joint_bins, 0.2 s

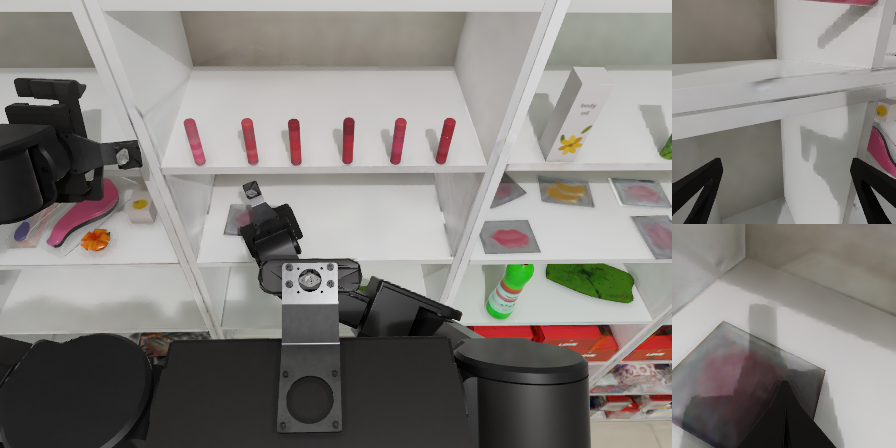R joints -38 -1 67 -95 3 -44 70, 467 104 14, 86 22 -47, 34 -92 20, 0. L joints 87 -76 -38 132 61 -42 -81, 338 294 338, 93 -3 -36, -36 3 -93, 99. Camera -144 -15 715, 65 -2 -76, -2 -100 1

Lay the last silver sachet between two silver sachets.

139 131 137 113 152 118 139 0 128 128 128 128 128 128 128 253
